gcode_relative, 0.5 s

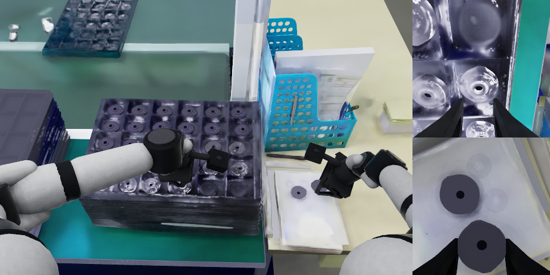R 523 -284 70, 18 38 -91, 91 -41 1, 39. L 456 72 187, 9 -3 -100, -99 4 -9, 26. Camera -46 -13 949, 63 3 -77, 4 -100 -1

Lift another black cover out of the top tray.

T1 G91 G1 X-0.5 Y0.6 Z-0.5 A0.0 B0.0 C0.0 S33.9
T2 G91 G1 X0.5 Y-3.0 Z-0.4 A-0.3 B-0.1 C-0.1 S27.1
